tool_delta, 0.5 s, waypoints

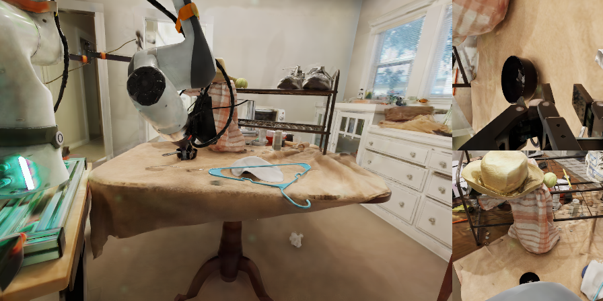R -109 159 671, 11 51 85, 17 83 -53, 21. Camera 256, 1 24 97, 100 -6 0

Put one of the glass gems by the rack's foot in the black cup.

R424380629499487423499
